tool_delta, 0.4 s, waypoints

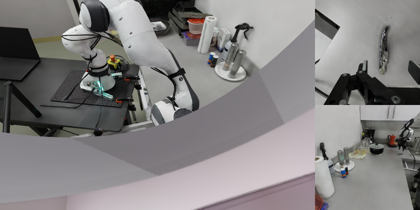R 77 718 265, -1 100 1, 78 1 -63, 73. Camera 795, 0 77 64, 100 0 0

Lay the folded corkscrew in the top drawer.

R500500520499500501490
